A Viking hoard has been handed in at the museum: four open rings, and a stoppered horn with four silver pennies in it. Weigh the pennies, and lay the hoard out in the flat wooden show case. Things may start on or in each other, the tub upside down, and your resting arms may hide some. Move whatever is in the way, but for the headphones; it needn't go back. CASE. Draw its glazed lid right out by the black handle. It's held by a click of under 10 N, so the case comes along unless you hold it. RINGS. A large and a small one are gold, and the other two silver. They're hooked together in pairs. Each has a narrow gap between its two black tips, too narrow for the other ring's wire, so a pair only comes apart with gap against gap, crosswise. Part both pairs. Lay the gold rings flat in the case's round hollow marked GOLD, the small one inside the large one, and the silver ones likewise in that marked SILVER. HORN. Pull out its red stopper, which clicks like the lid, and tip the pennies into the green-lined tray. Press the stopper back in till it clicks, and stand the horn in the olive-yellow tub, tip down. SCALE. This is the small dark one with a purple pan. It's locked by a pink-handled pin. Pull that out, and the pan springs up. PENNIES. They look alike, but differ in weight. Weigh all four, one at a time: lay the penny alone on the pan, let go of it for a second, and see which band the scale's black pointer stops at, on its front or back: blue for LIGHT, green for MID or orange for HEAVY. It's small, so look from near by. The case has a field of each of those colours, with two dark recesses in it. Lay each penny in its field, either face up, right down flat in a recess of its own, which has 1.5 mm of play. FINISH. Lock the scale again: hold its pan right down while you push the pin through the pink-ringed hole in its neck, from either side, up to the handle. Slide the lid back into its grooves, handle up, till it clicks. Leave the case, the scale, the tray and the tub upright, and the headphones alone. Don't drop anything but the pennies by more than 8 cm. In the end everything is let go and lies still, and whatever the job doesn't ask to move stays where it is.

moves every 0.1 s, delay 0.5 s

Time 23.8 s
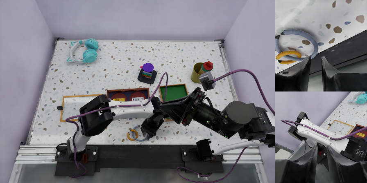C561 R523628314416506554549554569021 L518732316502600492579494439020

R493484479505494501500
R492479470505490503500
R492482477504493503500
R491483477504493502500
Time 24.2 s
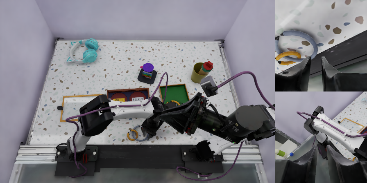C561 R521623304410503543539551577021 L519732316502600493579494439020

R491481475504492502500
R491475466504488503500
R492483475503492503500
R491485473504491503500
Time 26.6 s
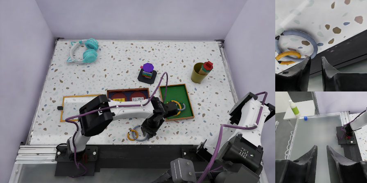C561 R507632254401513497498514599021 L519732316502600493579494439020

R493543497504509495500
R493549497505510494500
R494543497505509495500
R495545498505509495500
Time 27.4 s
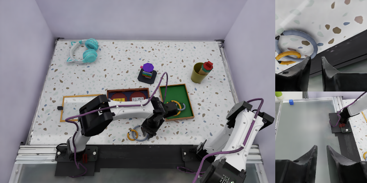C561 R504655249404525508508500600021 L519732316502600493579494439020

R498546503508510495500
R498551502509511494500
R499547505508510495500
R499546506509510495500
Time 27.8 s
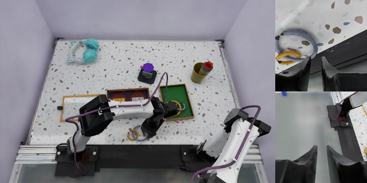C561 R502667245406531513512494599021 L519732316502600493579494439020

R499543506508510496500
R498548505510510495500
R499541505509509496500
R498537508509509497500
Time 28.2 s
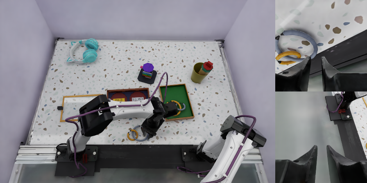C561 R500680242409536519515487598021 L519732316502600493579494439020

R496533510509510498500
R494537510510511497500
R494531511509510498500
R496529523507512497500
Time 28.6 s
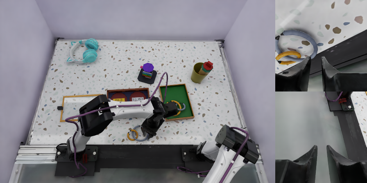C561 R499694241413542526518478596021 L519732316502600493579494439020

R495524535505515498500
R493524543504517497500
R493522551502518496500
R496517554500517496500
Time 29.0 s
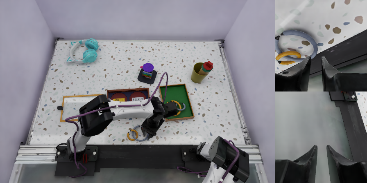C561 R499707239418546533520469593021 L519732316502600493579494439020

R499513557498516496500
R504511549499513496500
R504505548498512497500
R503500547497512499500
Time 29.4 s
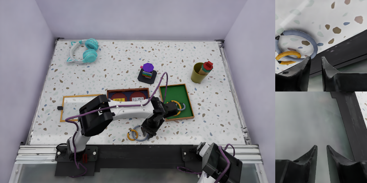C561 R497716246424549543528465589021 L519732316502600493579494439020

R503501554496513498500
R503501547497511499500
R502502546497510498500
R502503545498510497500
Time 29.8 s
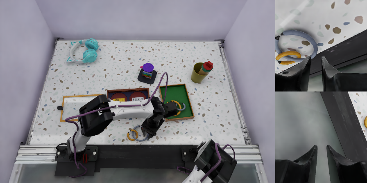C561 R495721260434553553538463585021 L519732316502600493579494439020

R502504551497511497500
R503503545498510497500
R505503545498509497500
R504502544498509497500
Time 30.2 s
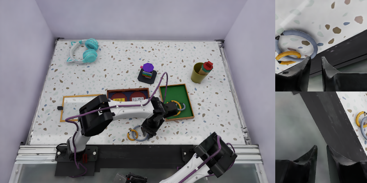C561 R494721273441557557547467582021 L519732316502600493579494439020

R504504550497511496500
R505503545498510497500
R506503543498509497500
R505503540498508497500
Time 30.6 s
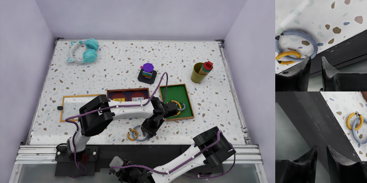C561 R493722285449561561554468578021 L519732316502600493579494439020

R505502541498509497500
R505502540498509497500
R504501528499507498500
R502505519499504499500
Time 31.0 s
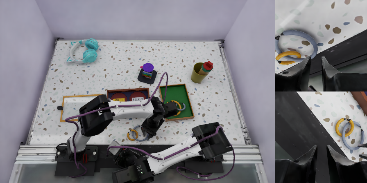C561 R492723298458565563561469573021 L519732316502600493579494439020

R501508514500503500500
R501511513500503500500
R502513513501504499500
R505516513501504498500
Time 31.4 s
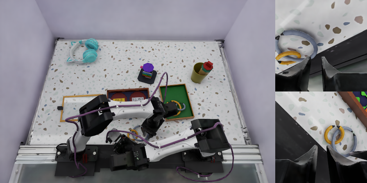C561 R492724309466568564566469568021 L519732316502600493579494439020

R506517512501504498500
R507515513501504498500
R508516513501504498500
R510515512501503497500
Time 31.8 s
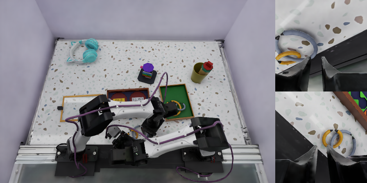C561 R491724312466569564567471568021 L519732316502600493579494439020

R511514510501503497500
R511512509502502497500
R511511508502503497500
R511511508502503497500
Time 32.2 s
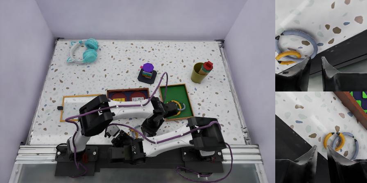C561 R490727313466569564568471567021 L519732316502600493579494439020

R512510508502503497500
R511508508502503497500
R507504507502502498500
R502500504
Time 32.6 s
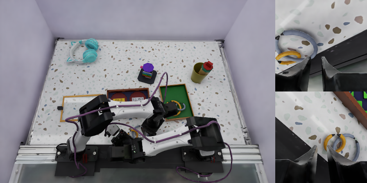C561 R489728314466569564568472567021 L519732316502600493579494439020

R501499503
R501499502
R500499502
hold
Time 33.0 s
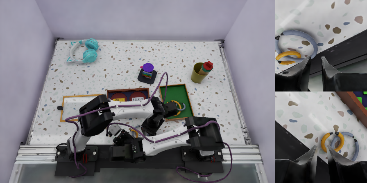C561 R492730315469570564568470567021 L519732316502600493579494439020

hold
hold
hold
hold
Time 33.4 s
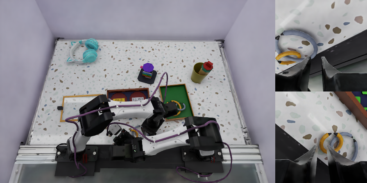C561 R492731316470570565568469566021 L519732316502600493579494439020

R499504500 L501505501
R500507500500499502500 L501510502
R500510501 L501513502500499500500
R501510501 L502515503
